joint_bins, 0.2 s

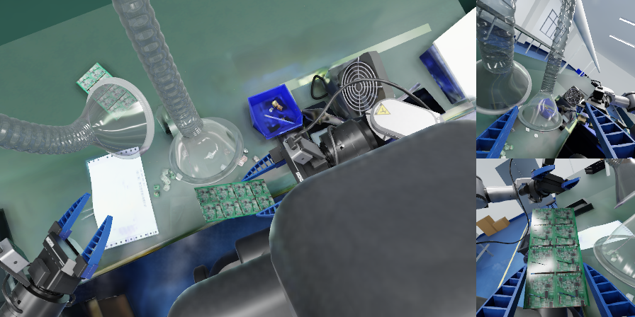R joints 1 -46 35 -108 63 -54 11, 159 6 213, -7 98 -19, 91 -2 -41, 76. L joints 29 41 17 -92 -34 -77 -14, 243 281 290, 58 -82 3, -65 -43 63, 94. Camera 135 55 950, 14 -6 -99, -39 -92 0

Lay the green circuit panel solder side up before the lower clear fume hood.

117 128 141 138 158 133 122 153 128 129 129 128 127 128 128 234
